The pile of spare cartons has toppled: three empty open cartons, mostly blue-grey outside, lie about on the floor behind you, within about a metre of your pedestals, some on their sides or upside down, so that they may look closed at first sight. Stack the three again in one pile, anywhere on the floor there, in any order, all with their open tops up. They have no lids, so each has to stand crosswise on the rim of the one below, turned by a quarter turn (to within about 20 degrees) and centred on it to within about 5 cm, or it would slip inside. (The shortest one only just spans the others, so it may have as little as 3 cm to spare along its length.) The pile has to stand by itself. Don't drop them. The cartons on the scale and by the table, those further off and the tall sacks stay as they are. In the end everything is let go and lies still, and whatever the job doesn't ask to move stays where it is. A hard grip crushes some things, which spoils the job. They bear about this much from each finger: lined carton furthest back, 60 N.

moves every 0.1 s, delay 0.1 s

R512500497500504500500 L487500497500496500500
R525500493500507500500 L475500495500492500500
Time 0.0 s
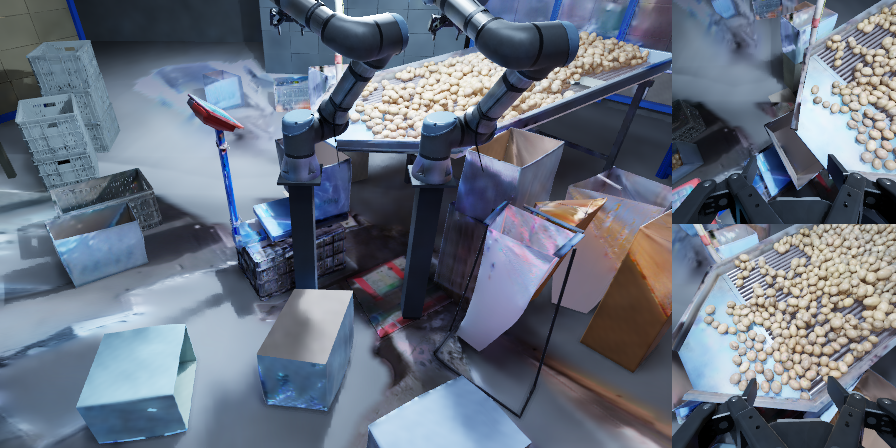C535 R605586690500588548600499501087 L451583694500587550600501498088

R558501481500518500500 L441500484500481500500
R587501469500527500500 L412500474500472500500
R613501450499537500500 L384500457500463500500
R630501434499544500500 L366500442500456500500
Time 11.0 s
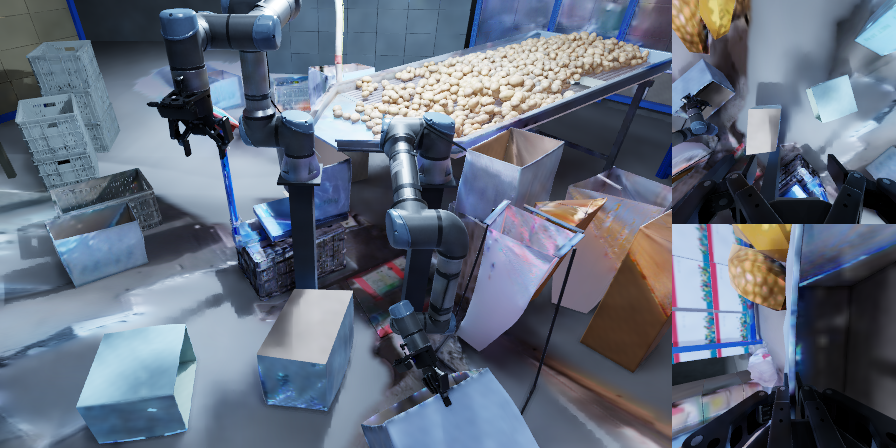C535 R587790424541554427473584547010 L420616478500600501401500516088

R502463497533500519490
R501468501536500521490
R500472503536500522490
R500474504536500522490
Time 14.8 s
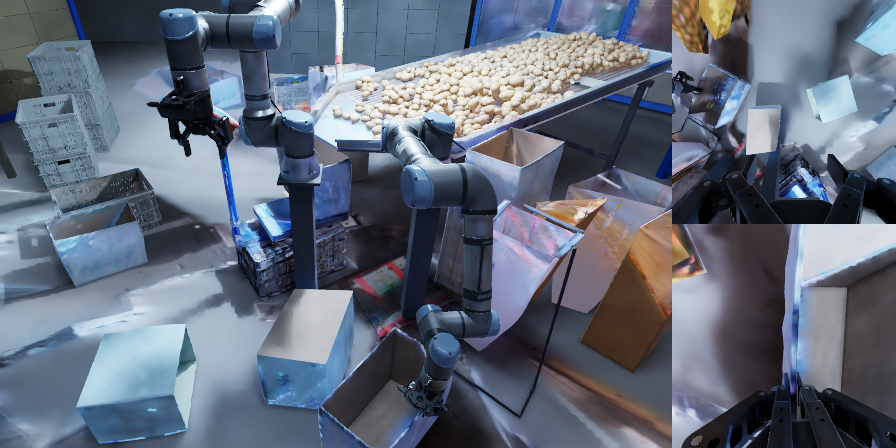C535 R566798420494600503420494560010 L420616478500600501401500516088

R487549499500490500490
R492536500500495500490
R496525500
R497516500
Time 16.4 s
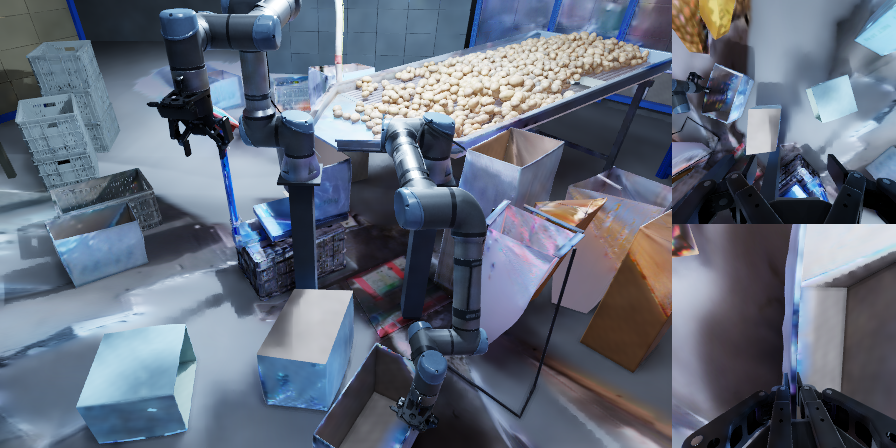C535 R561813419494600502414494551010 L420617478500600501401500516088

R499511499 L479565505501497507500
R499512499 L471587507502496510500
R499512499 L466603508502496512500
R499509499 L462613509503496513500
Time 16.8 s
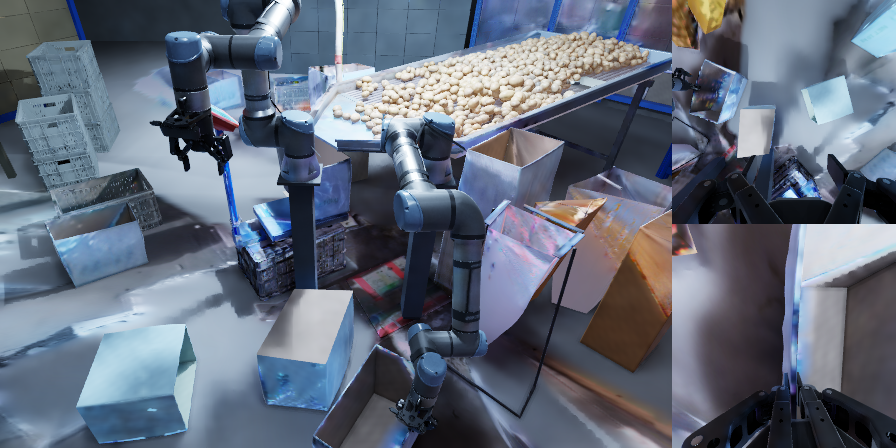C535 R561816419494600502414494551010 L416630479495600501401494514088

R500506500 L461618509503496514500
R500504500500499500540 L460620510503496514500
R500502500500499500540 L460621510503496514500
R500500500500500500540 L460621511503496515500
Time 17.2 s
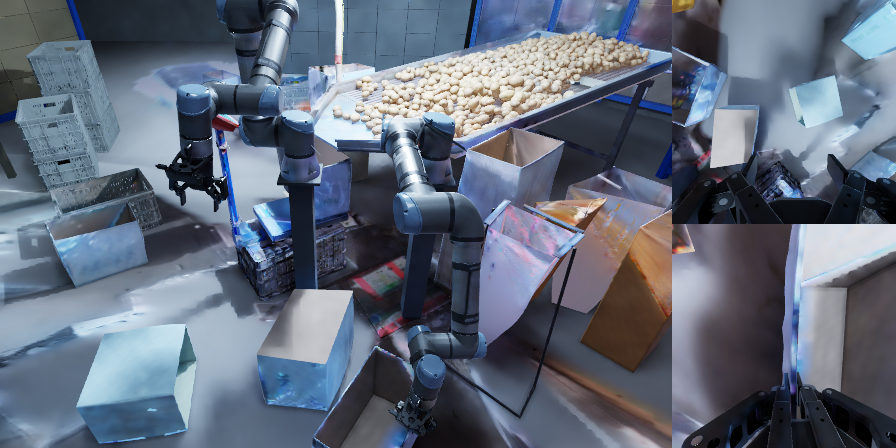C535 R561817419494600502414494551010 L407658480483599503402483510088

R500498500500500500540 L459621511503496515500
R501487500500500500540 L459622511504496515500
R502476500500500500540 L459621511504496515500
R504456499500500500540 L460622512504496515500
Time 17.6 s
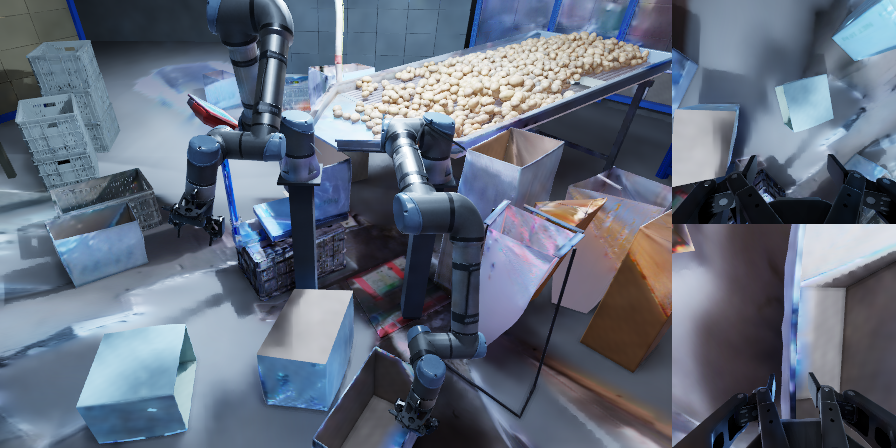C535 R561817419494600502414493551048 L397687482471596505405471506088

R507439498500500500537 L460622512504496515500
R514423502500500500534 L460621512504496515500
R521411506499500501524 L460621512504496515500
R530401512499500502509 L460621512504496515500
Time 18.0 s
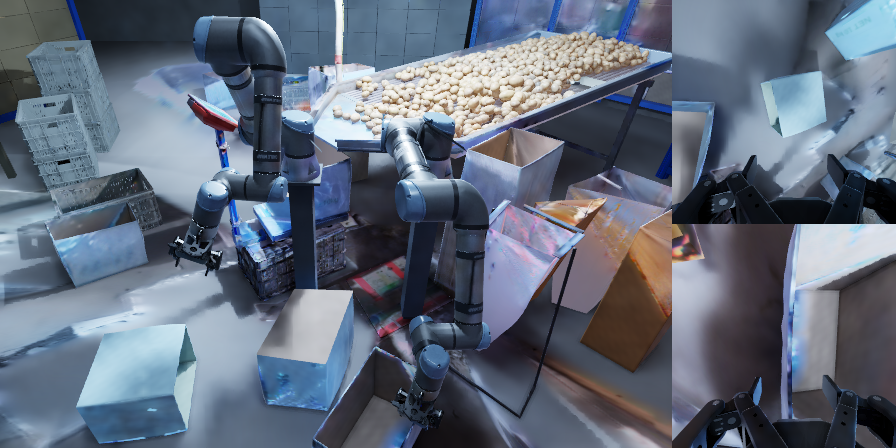C535 R562804419494600502414493551082 L388717483459591507409459502088

R537395517498500503500 L460621511504496515500
R544391521497500504500 L460622511505496515500
R548390523497500505500 L460622511505496515500
R552391525496499506500 L460622511505496515500
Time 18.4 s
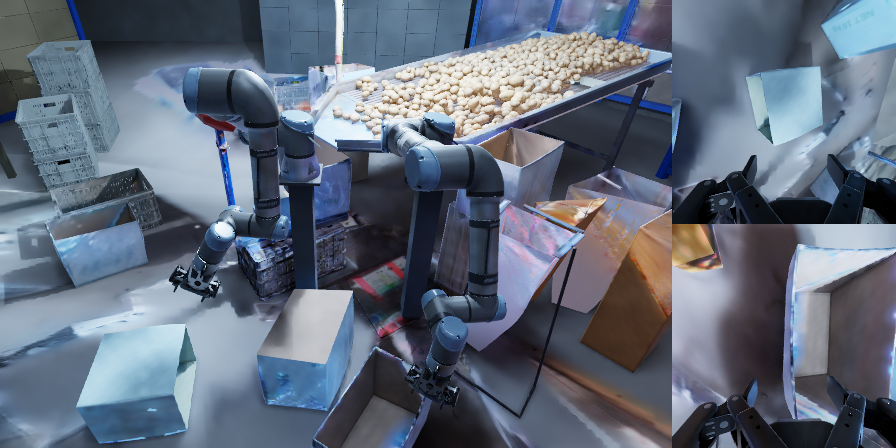C535 R570780423491600501414492551087 L378746485448585508415448497088

R555392526495499508500 L460622511505496515500
R558393528495499509500 L460622511505497514500
R560395529494500510500 L460622511505497514500
R563397532493500511500 L463613511505497513500
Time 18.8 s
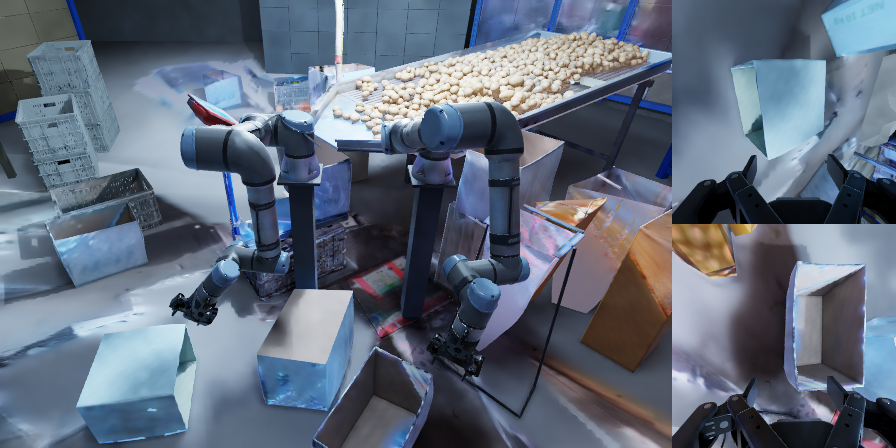C535 R583754429485599498415488551087 L368775487437577509422438492088

R565400534493500512500 L466604511504497512500
R568403537492499513500 L474580509503498509500
R570405539492499514500 L481559508502499506500
R571409544491499515500 L488536506501499504500
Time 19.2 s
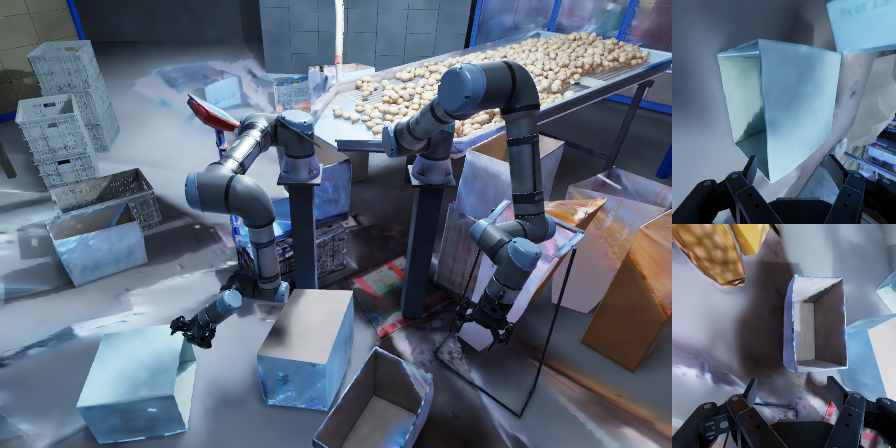C535 R598730437475597492416483552087 L360800489430571510429431488088

R572411548490499516500 L493520504
R572415554490499517500 L496510502
R571418558489499517500 L497505501
R565427558490499517500 L498502501
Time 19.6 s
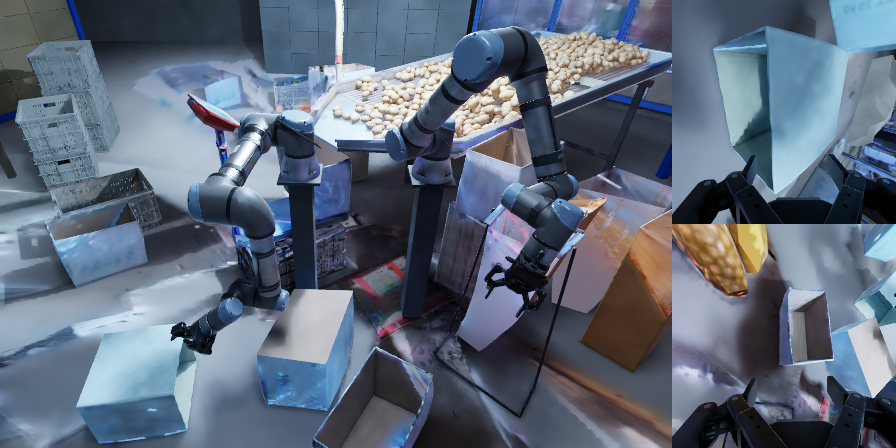C535 R615708448463592485418476553087 L358807490428569510430429487088

R559435557490499515500
R545451546492499512500
R532464535494500509500
R520478522497500505500
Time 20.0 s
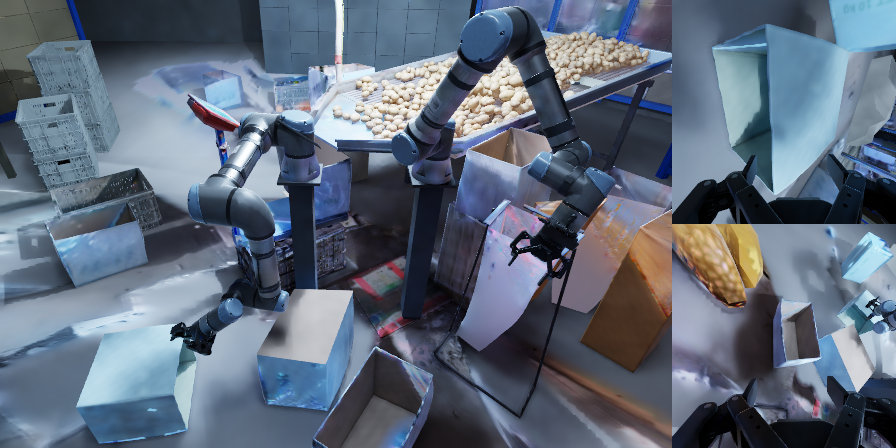C535 R629693461452585477422470554087 L358807490428569510431429487088

R511487513498500503500
R506493507
R503496504
R502498502
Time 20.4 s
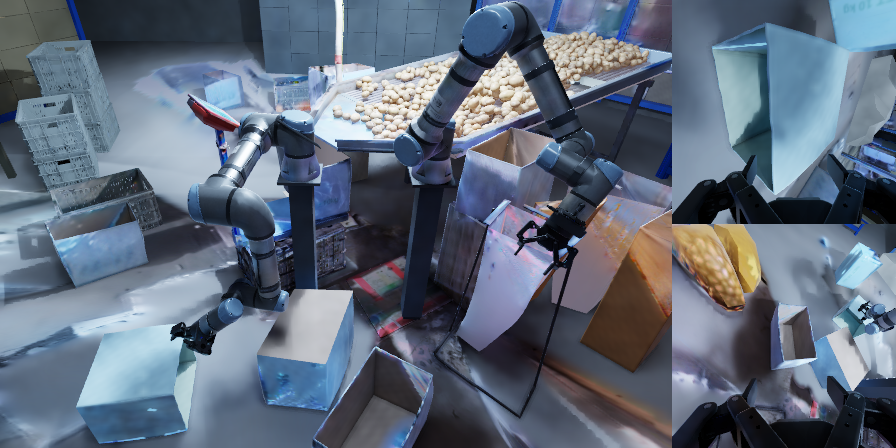C535 R633689465449582475423468555087 L358807490428569510431429487088

R501499502
hold
hold
hold
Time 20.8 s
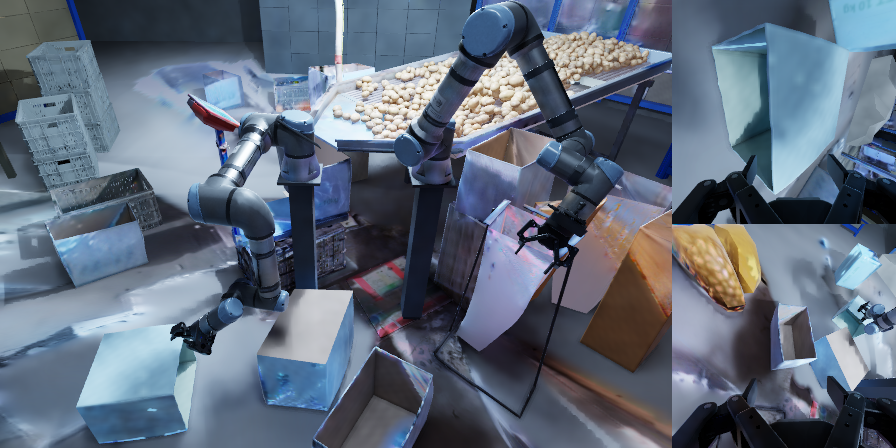C535 R633688465449582475423468555087 L358807490428569510431429487088

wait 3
L499506500
L497511500
L492526499
L487539501501501500500
L479545500
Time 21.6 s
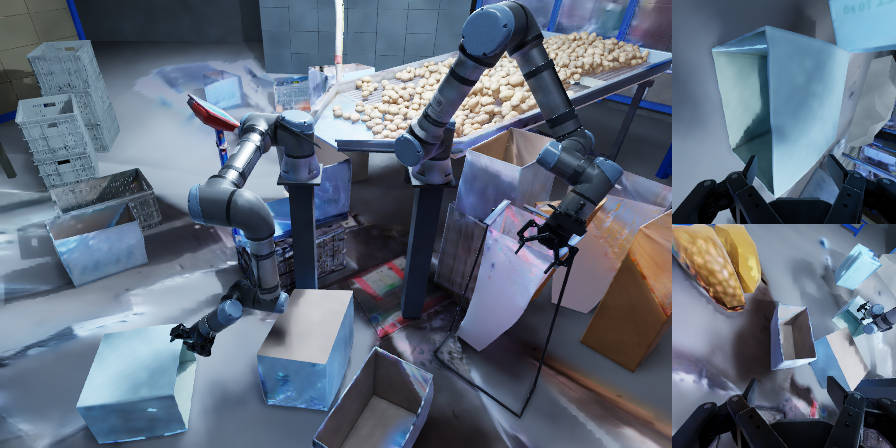C535 R633688465449582475423468555087 L357809489428569510431429487088

L473548499
L469542499501501502500
L466535498500500505500
L468526499499500510500
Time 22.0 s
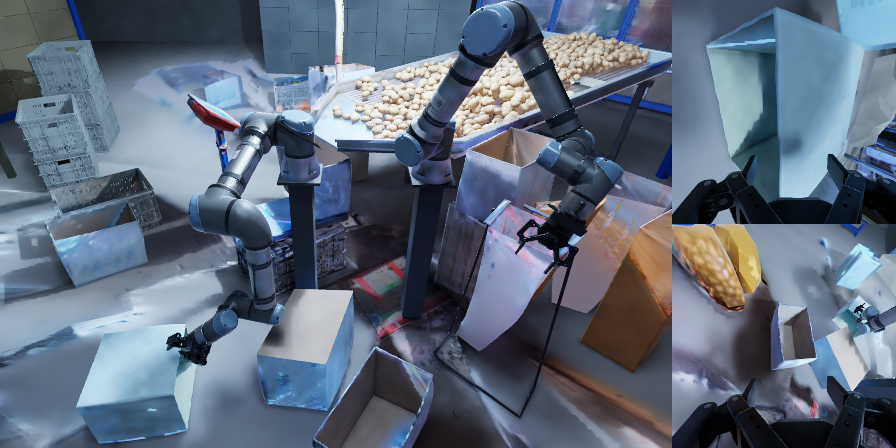C535 R633688465449582475423468555087 L351820488428568511431429488088

L471518499498500515500
L478512500498500515500
L485507501498500514500
L489502502499500510460
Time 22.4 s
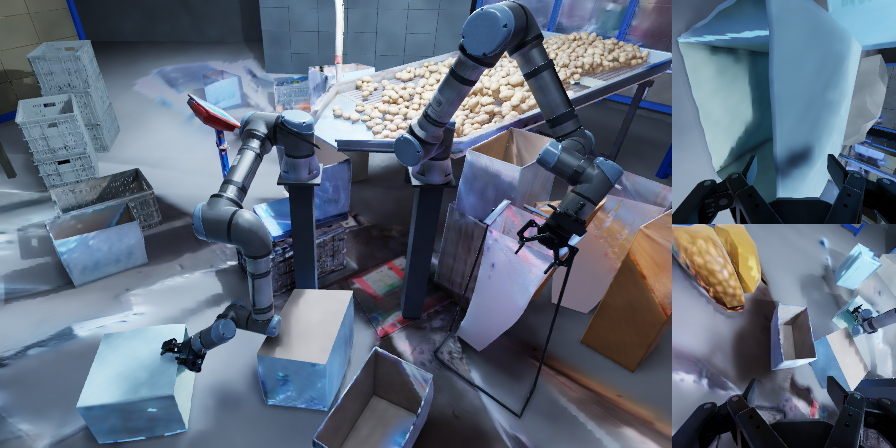C535 R633688465449582475423468555087 L344825487421561510438422489088

L492498501499500506460
L491492501500500503460
L489488500
L484481500500500501460
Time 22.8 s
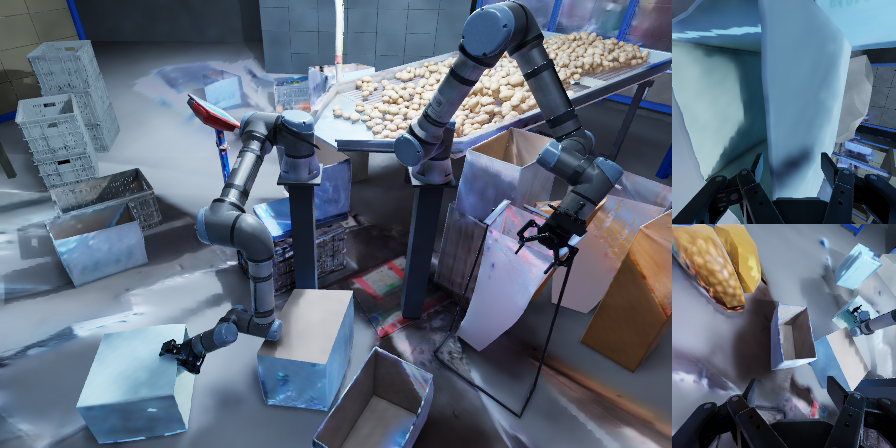C535 R633688465449582475423468555087 L342825487418556509443418490067

L480474498500500500460
L475466497500500500460
L472460496500500500460
L469455496500500500462
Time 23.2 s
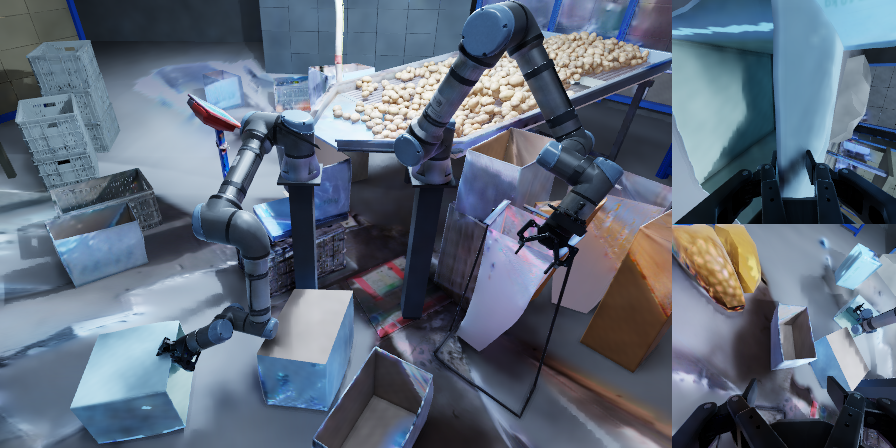C535 R633688465449582475423468555087 L338819486418556509443418490035

L467452495500500500468
L466447495500500500470
L466443495500500500473
L469437496500500500476
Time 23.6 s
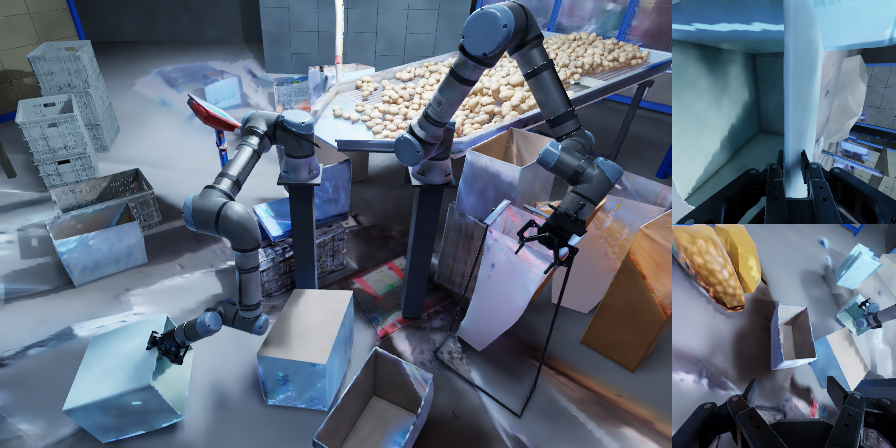C535 R633688465449582475423468555087 L330808485418556509443418490023

L471433496501500499479
L477435498502500493483
L482438499503500487487
L490448500504500476490
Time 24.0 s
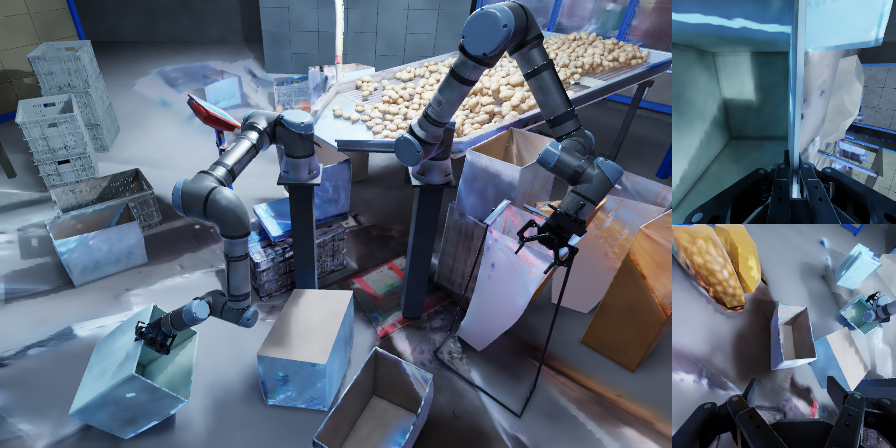C535 R633688465449582475423468555087 L323793483419557509442419489010

L496457501505500468490
L501464502507500461490
L505469503508500456490
L507471504508500454490
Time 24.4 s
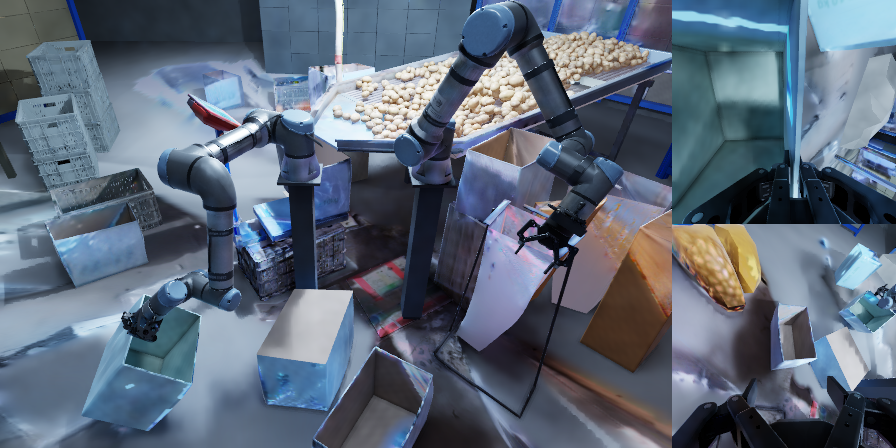C535 R633688465449582475423468555087 L322782483435575512424436486010

L508472504508500453490
L508472504508501454490
L508471503507501455490
L507474502506501460490
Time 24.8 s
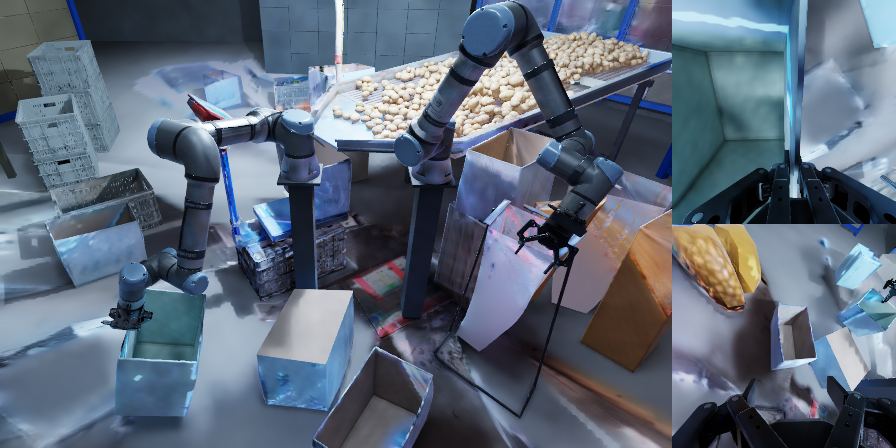C535 R633688465449582475423468555087 L324776483467593519406471482010

L506476502505500465490
L504482501504500475490
L502487501502500483490
L500491501501500490490
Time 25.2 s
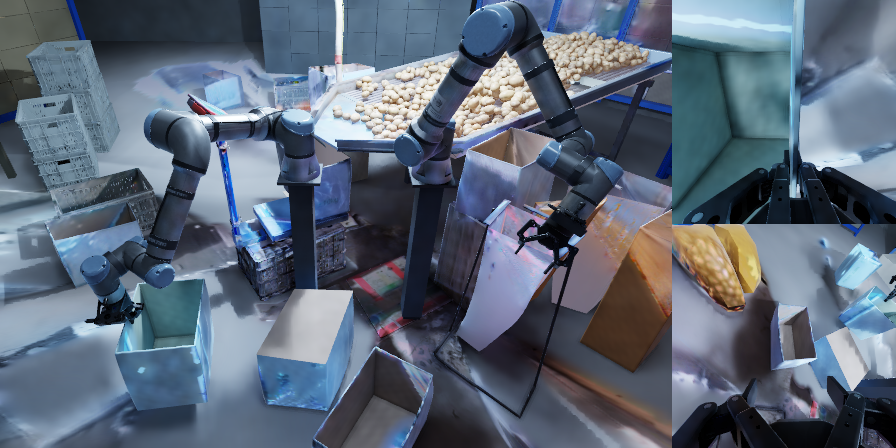C535 R633688465449582475423468555087 L325771484496597524402501481010

L500496501501500495490
hold
hold
hold
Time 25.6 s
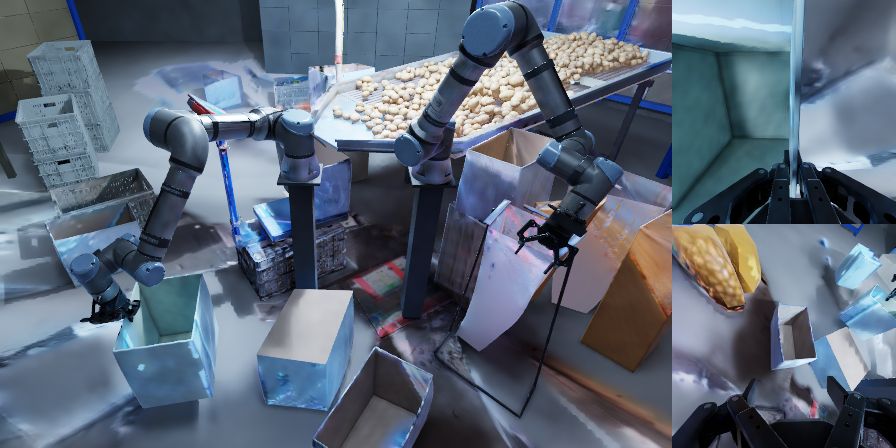C535 R633688465449582475423468555087 L325769484502597525402507482010

L500502501
hold
hold
hold
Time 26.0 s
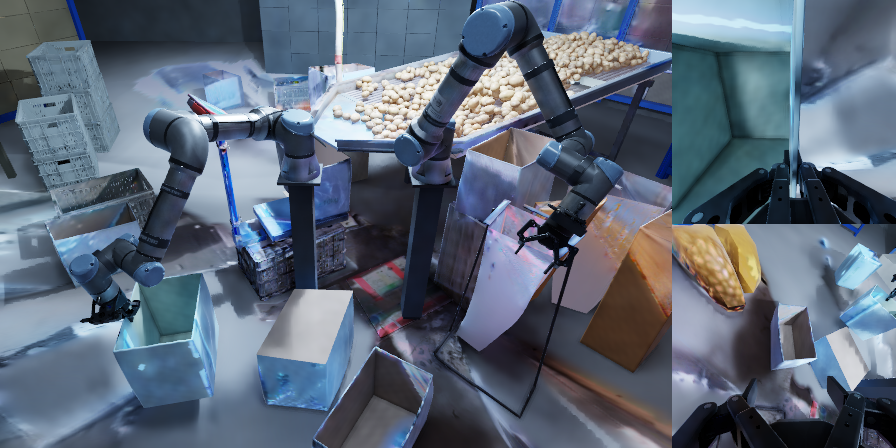C535 R633688465449582475423468555087 L325769484502597525402507482010

hold
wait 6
L503495495
L505490490500498500490
L515476474499496500490
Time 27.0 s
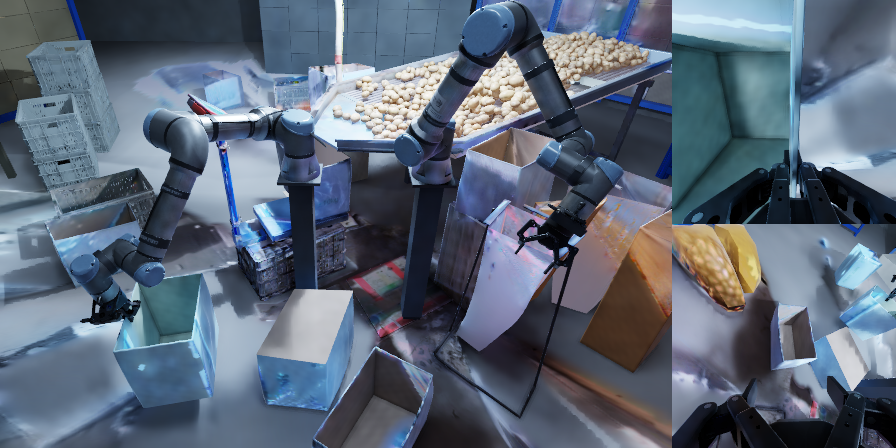C535 R633688465449582475423468555087 L325769484502597525402507482010

L523463460499494500490
L537451446499492500490
L548443436499490500490
L560439432499490500490
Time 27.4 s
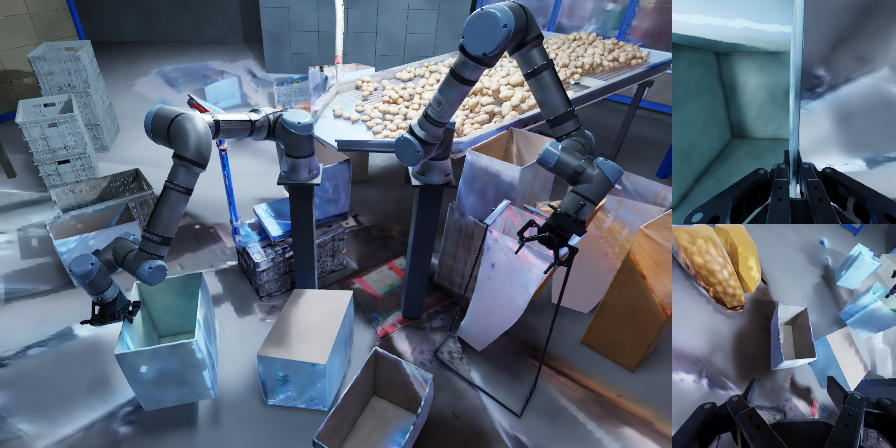C535 R633688465449582475423468555087 L331762476501597525403507477010

L569438431499489500490
L578440433499489501490
L584442436498489501490
L589445440498489501490
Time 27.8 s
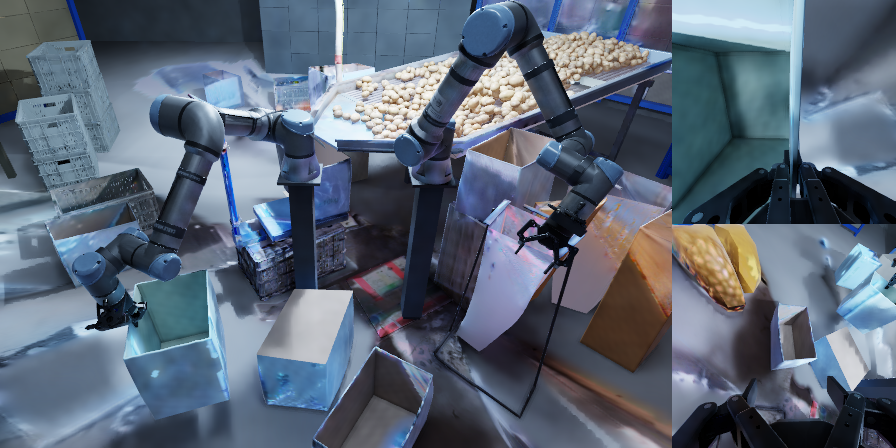C535 R633688465449582475423468555087 L346748460498597525405506469010

L593448443499490501490
L597452447499490501490
L600454450499490501490
L603457453499490501490
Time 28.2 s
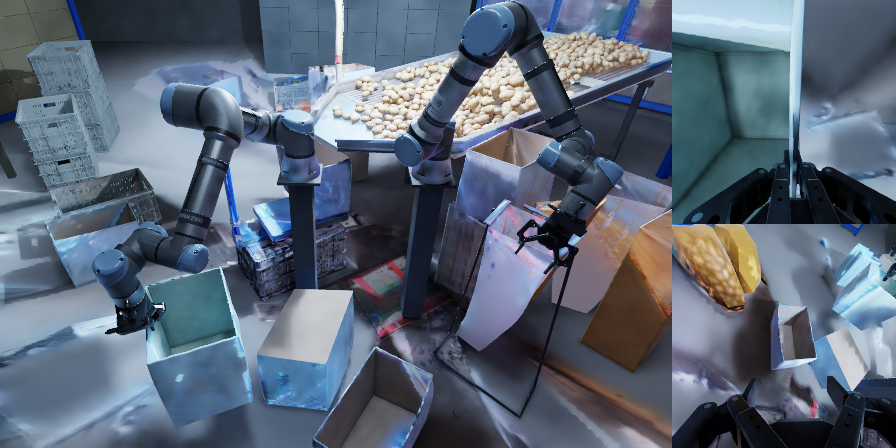C535 R633688465449582475423468555087 L368736446495597523408505460010

L605460455499490500490
L607463458499490500490
L609465460499490500490
L610467462499490501490
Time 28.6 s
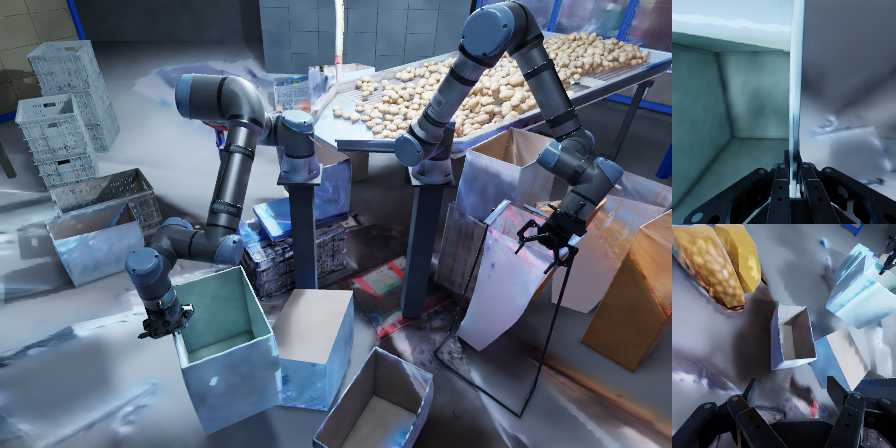C535 R633688465449582475423468555087 L393727435493597522412504453010

L611469464500490501490
L613471466500490501490
L614473467500490501490
L615475468499490501490
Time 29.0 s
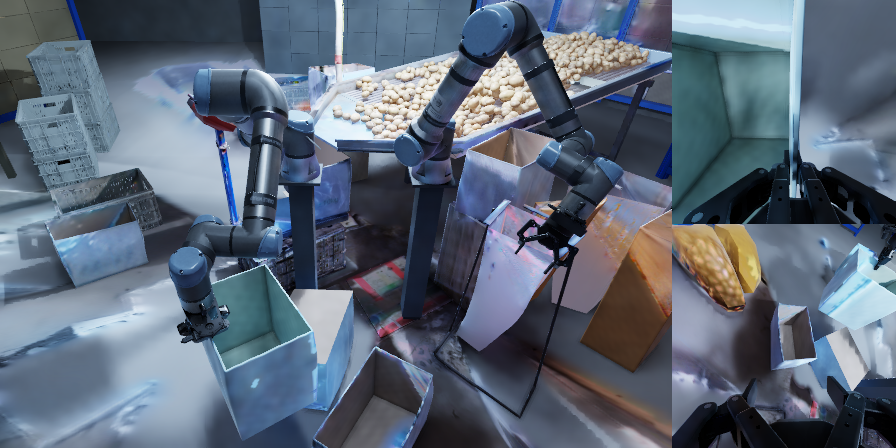C535 R633688465449582475423468555087 L420720427490597522416504446010

L615477469499490501490
L616480471499490501490
L617482472500490501490
L618485473500489501490
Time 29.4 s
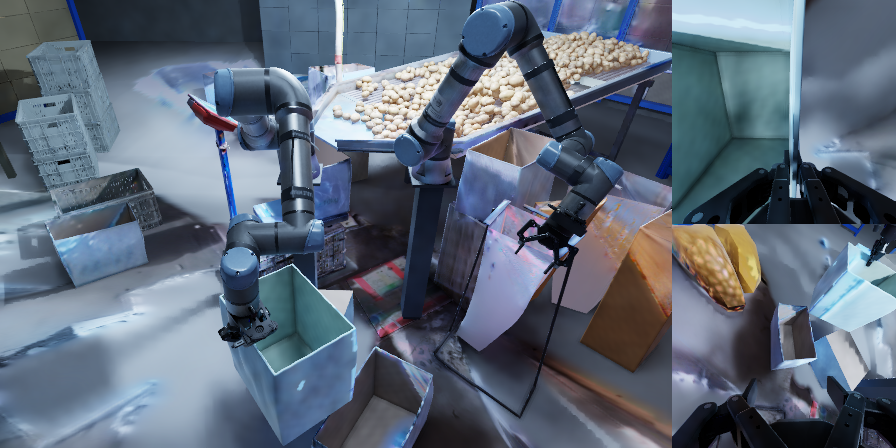C535 R633688465449582475423468555087 L447715420488597520421503439010

L618489475500489501490
L619494477500488501490
L619497478500488501490
L619504480501486501490
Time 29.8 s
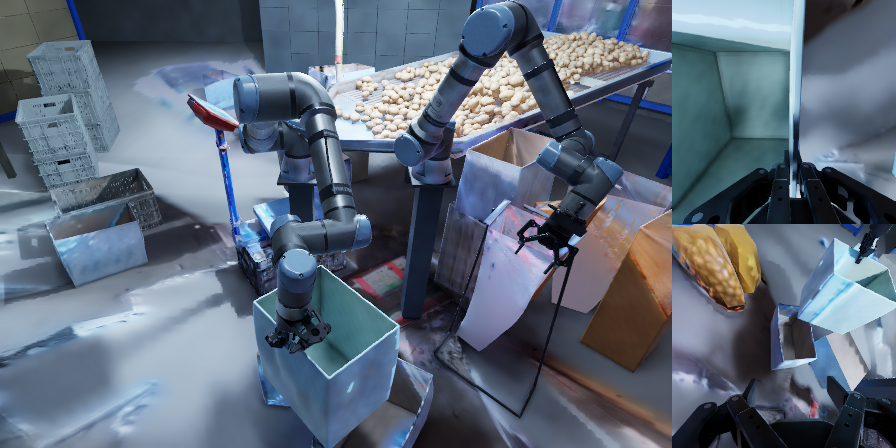C535 R633688465449582475423468555087 L476712414485597519427502432010

L618509481501485502490
L611521484501483502490
L603532486501482503490
L581543489501483503490
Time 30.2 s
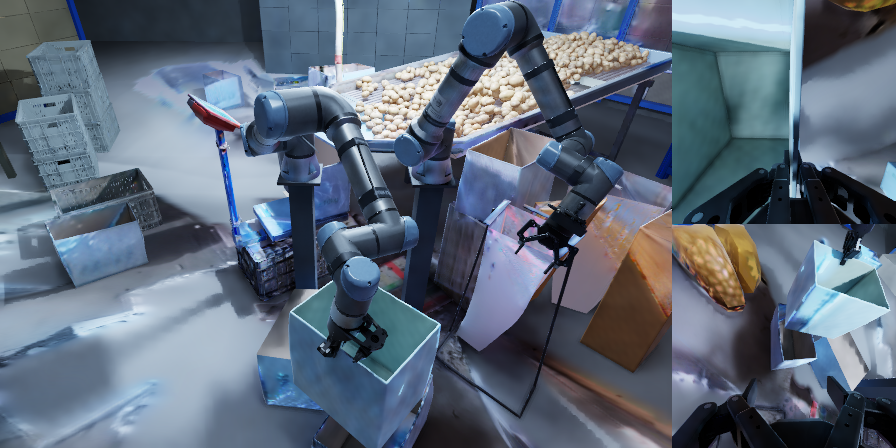C535 R633688465449582475423468555087 L504714410481597517436501423010

L562550492502484502490
L540549495501489502490
L523546497501492501490
L512536499501496501490
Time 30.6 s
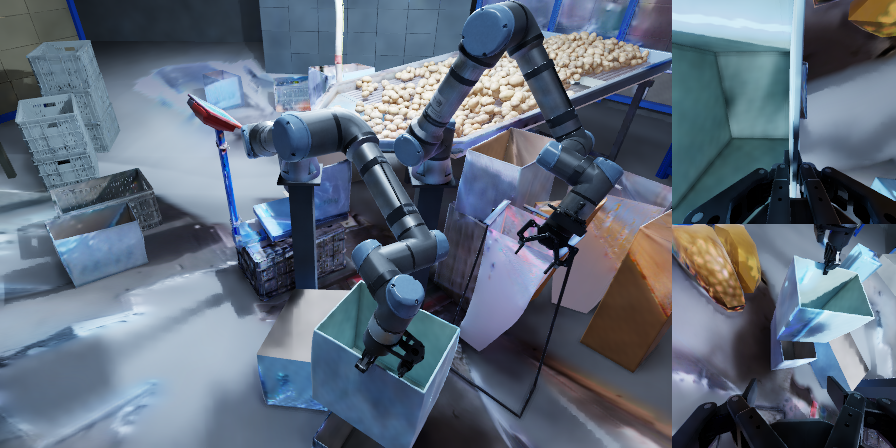C535 R633688465449582475423468555087 L520725408477596516446501416010

L506528499
L503518499
L502511499
L501506499
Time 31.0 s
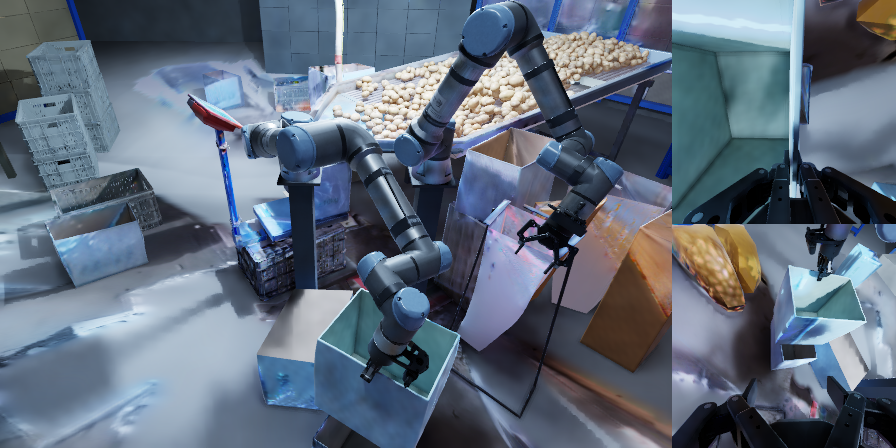C535 R633688465449582475423468555087 L522732408476596516448501415010

L501503499
hold
hold
hold
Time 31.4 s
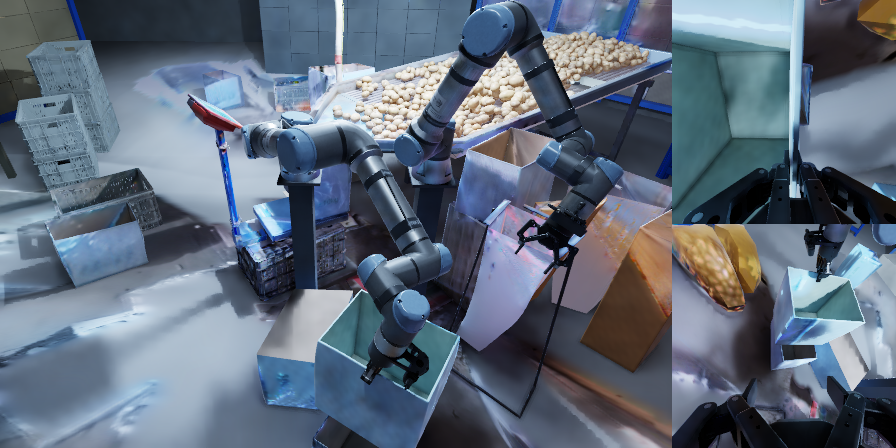C535 R633688465449582475423468555087 L522733407476596516448501414010

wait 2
L500501500
L500502501
L501506501
L502510501501501499490
L502512502
L502512501
L502509501
L501506500
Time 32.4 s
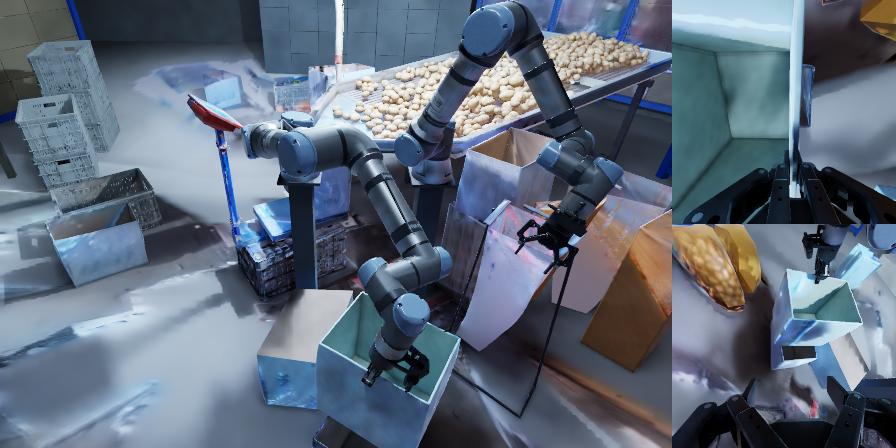C535 R633688465449582475423468555087 L523736408477596516448502414010

L500503500500501500540
L500502500500501500540
L500501500500500500540
L500500500500500500540
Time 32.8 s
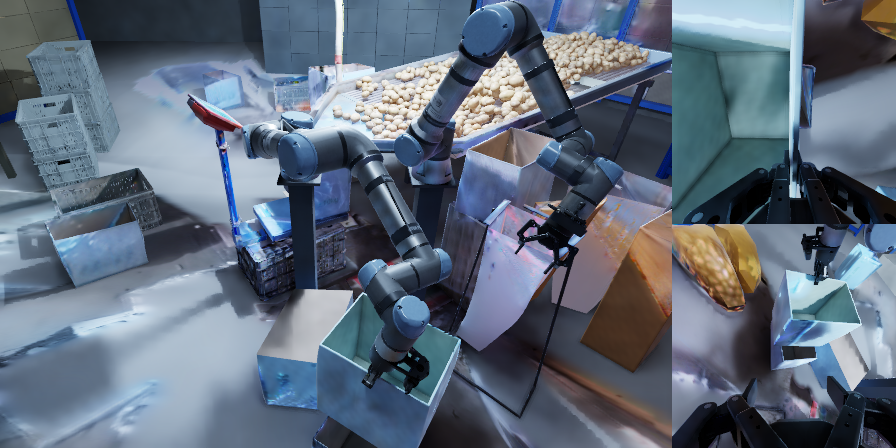C535 R633688465449582475423468555087 L523737408477596517448502415014

L499501501500500500540
L499501501500500500540
L499501501500500500539
L499500501501500500538
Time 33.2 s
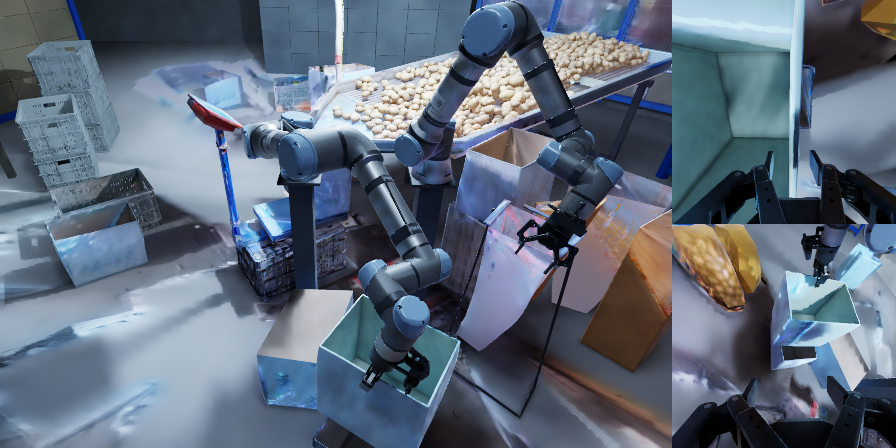C535 R633688465449582475423468555087 L523737407477596516448502415053

L500499500500500500530
L500499500500500500517
hold
hold
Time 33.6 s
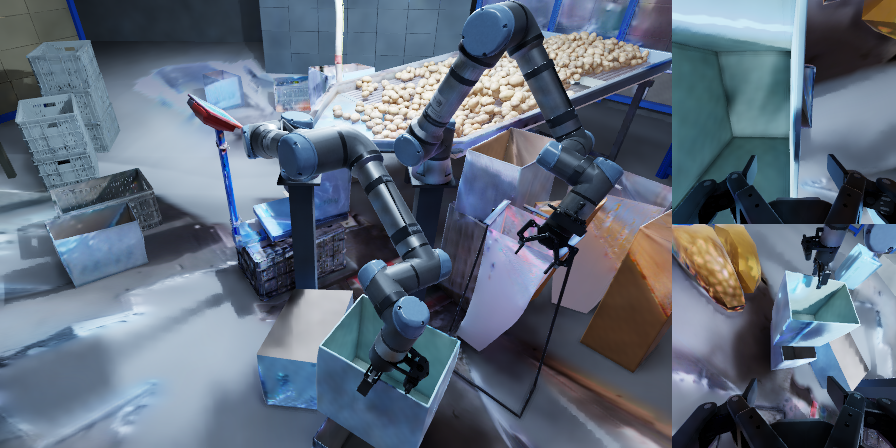C535 R633688465449582475423468555087 L523737408477596517448502415087

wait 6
L500498500
L501497499
L503486497
L506475496
L511456497
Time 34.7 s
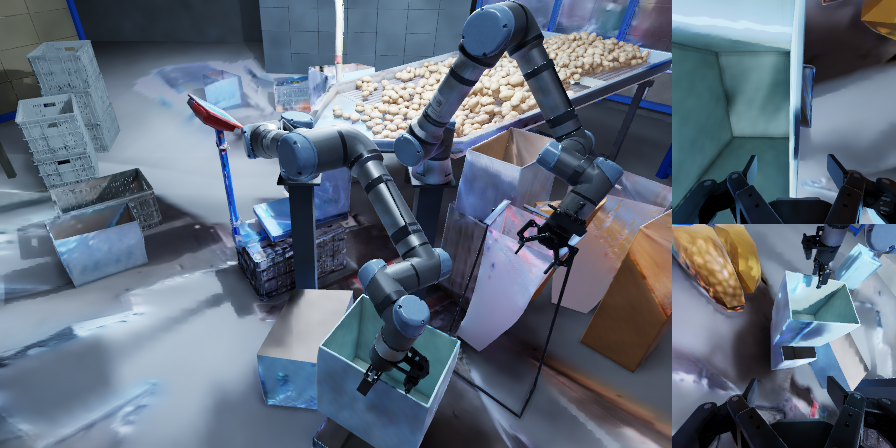C535 R633688465449582475423468555087 L523736408477596517448502415087

L515442499
L521433517501499500500
L524429534501498500500
L526432560502495500500
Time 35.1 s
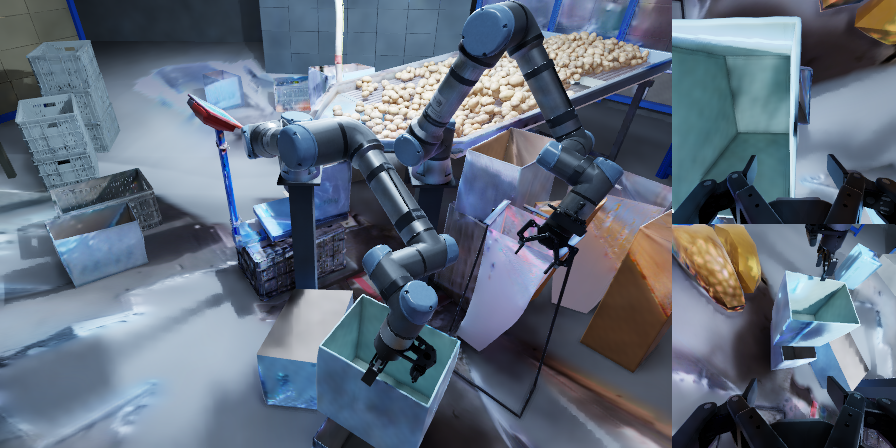C535 R633688465449582475423468555087 L526723408477596517448502415087

L527436581502493500500
L526445598503490500500
L524452610503487500500
L519466618505484501500
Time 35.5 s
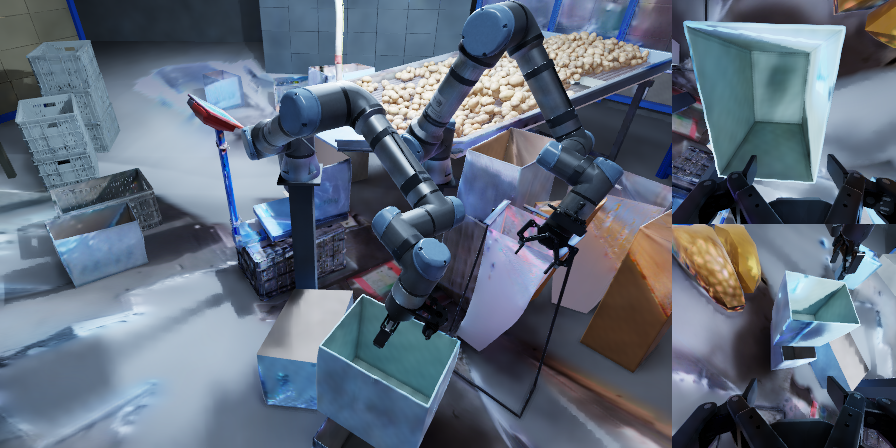C535 R633688465449582475423468555087 L532708425476596517453503412087

L515477623505481501500
L507495624507477501500
L501510624508474501500
L493531618509471501500
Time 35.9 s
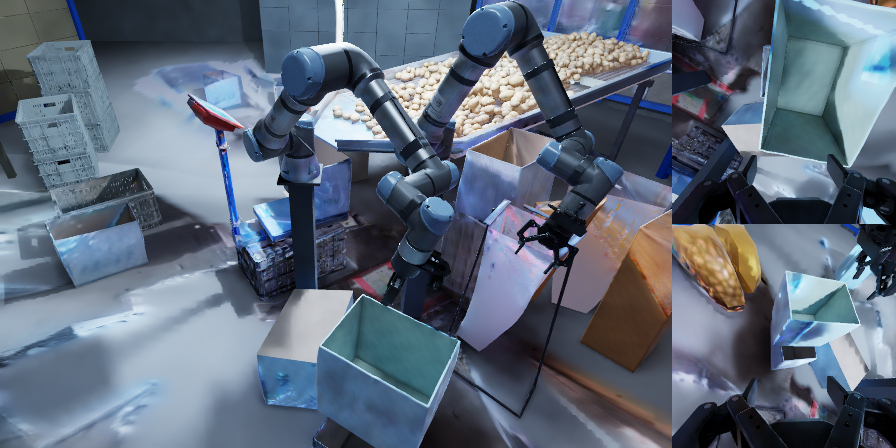C535 R633688465449582475423468555087 L536701453472595517467507406087

L487547613510469501500
L480564603512467502500
L474576595513465502500
L469587583514464502500
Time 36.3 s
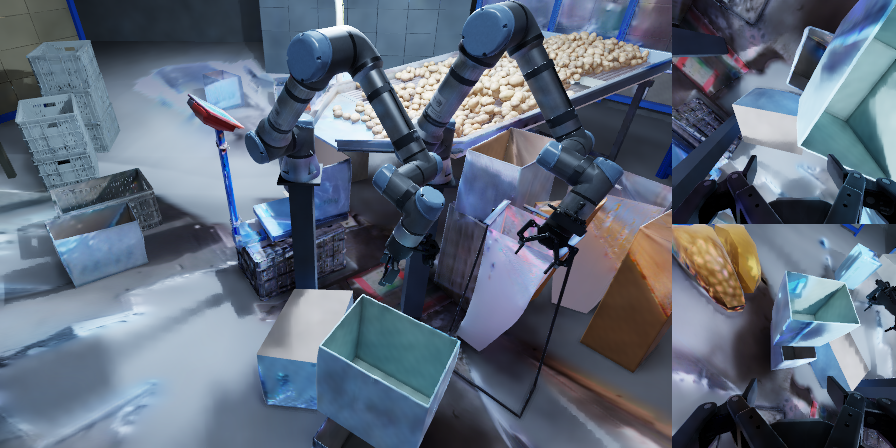C535 R633688465449582475423468555087 L533711480467593517491515401087

L465596574515463502500
L462604564516462502500
L460609556517462502500
L459613547519460502500
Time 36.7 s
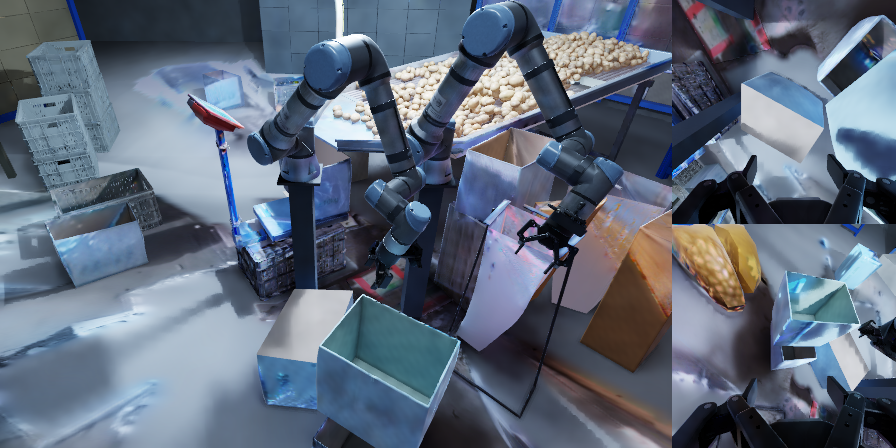C535 R633688465449582475423468555087 L526733498461590517521526406087

L458615540521458503500
L458616531525454503500
L458616524528451503500
L463604513530450503500
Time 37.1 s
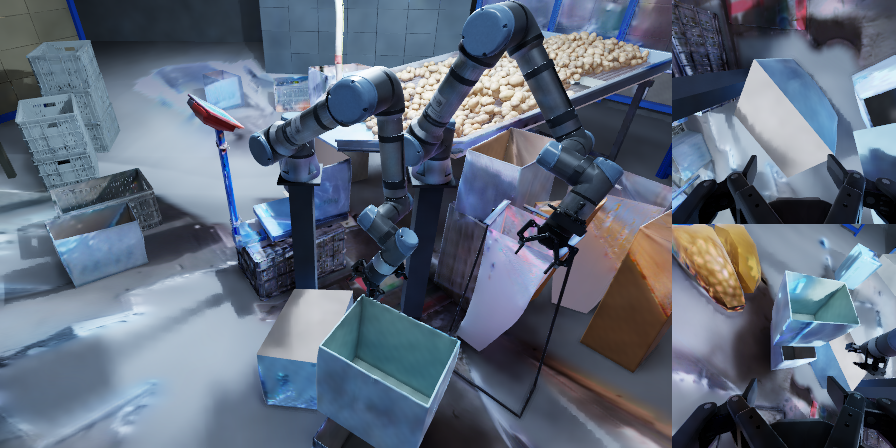C535 R633688465449582475423468555087 L516760508453587516550542424087

L468593506531450503500
L476570501527458502500
L483550498522467502500
L489531499515478502500
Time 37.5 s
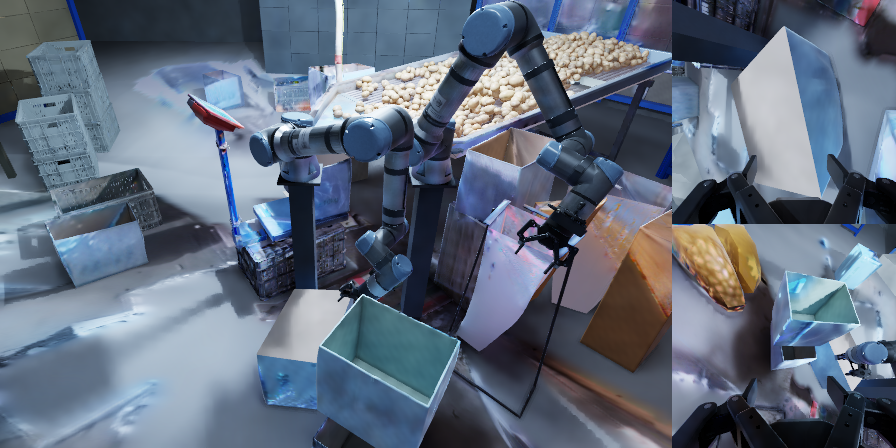C535 R633688465449582475423468555087 L508782509444582516572557461087

L494518499509487501500
L496510500505493501500
L498506501503497501500
L498504501
